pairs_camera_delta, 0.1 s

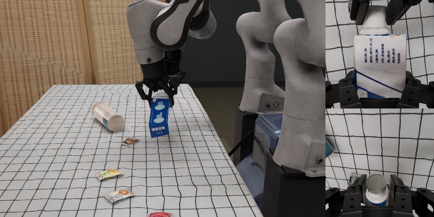R -1 -55 1239, -20 98 -7, 98 20 6, 32. L -3 -15 1166, 21 87 44, 98 -16 -14, 50. Camera 438, 0 -96 -29

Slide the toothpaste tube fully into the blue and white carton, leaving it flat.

R: position x=+2 y=-1 z=+1 rotation rx=+0.0 ry=+0.1 rz=-0.4 grip=+27 | L: position x=+0 y=-1 z=+0 rotation rx=-0.1 ry=-0.2 rz=+0.0 grip=-40
